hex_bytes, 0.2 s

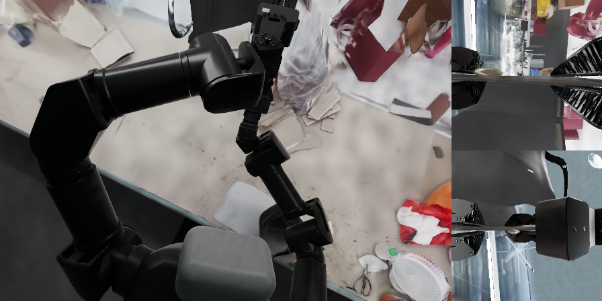R 113 507 444, 20 -69 70, 96 1 -27, 6. L 136 410 521, 27 22 94, -96 0 27, 6. Camera 1117, 0 95 32, 100 0 0

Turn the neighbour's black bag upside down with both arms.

7EE8117F98198087EAFFF81380680C8057F97F2FFF
